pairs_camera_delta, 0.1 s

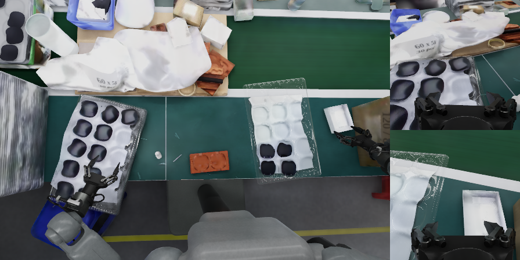R 704 -3 1061, -20 -48 86, 96 -27 8, 89. L -353 122 916, 22 -70 68, 94 33 3, 89. Camera 1128, 5 -8 -100

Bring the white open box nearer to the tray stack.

R: rotation rx=+0.0 ry=+0.1 rz=+0.0 grip=-4
